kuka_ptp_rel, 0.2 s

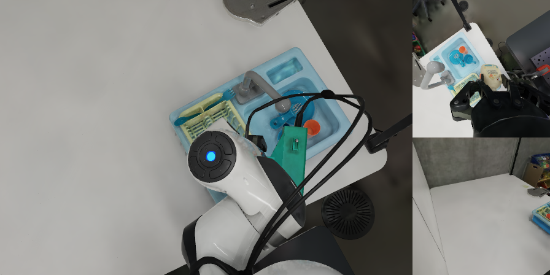R joints -11 -5 -14 -155 -41 148 -45, 349 -208 251, -8 -32 -95, -84 54 -11, 53. Camera 284 -49 1097, 22 -11 -97, -45 -89 0

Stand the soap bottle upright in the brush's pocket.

PTP_REL {A1 -1.33, A2 0.77, A3 -1.64, A4 1.83, A5 5.20, A6 0.40, A7 -4.95}
GRIP(12.8)
